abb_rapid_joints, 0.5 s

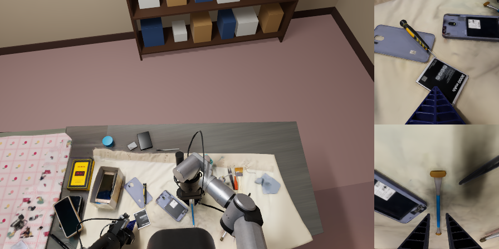R joints -64 -16 48 -55 -61 97 -48, 340 -66 44, -25 0 -97, 3 -100 -1, 25. L joints 21 54 -23 -120 37 19 98, 278 201 41, 61 -46 -64, -60 -80 0, 0. Camera 65 -45 1320, 48 -2 -88, -5 -100 -1
T_ROB_R: MoveAbsJ [-64.2,-15.8,47.7,-54.9,-61.3,97.4,-47.9], vmax, fine, tool0;
T_ROB_R: g_MoveTo 25.0;
T_ROB_L: MoveAbsJ [21.0,53.6,-22.8,-120.2,37.4,19.2,98.1], vmax, fine, tool0;
T_ROB_L: g_MoveTo 0.0;

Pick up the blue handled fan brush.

T_ROB_R: MoveAbsJ [-66.1,-16.8,51.9,-54.3,-65.5,95.3,-46.9], vmax, fine, tool0;
T_ROB_R: g_MoveTo 23.8;
T_ROB_L: MoveAbsJ [20.9,53.5,-22.9,-120.1,37.4,19.2,98.2], vmax, fine, tool0;
